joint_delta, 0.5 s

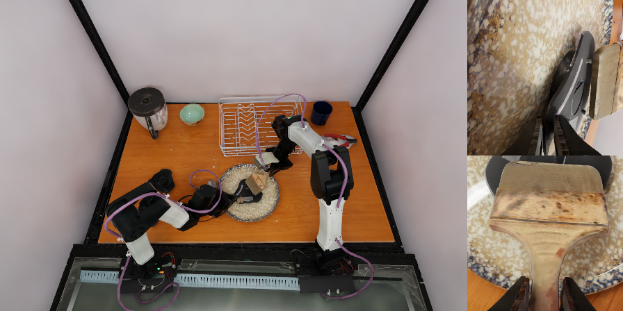R joints 14 119 95 -75 -23 -104, 331 -145 79, -25 33 -91, 88 47 -7, 18. L joints -48 101 24 45 10 -85, 245 2 24, 45 -72 -53, 29 -44 85, 7. Camera -155 -12 967, 54 1 -84, -1 -100 -2

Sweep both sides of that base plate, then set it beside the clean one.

R536473432562507494482 L500505496521500501496
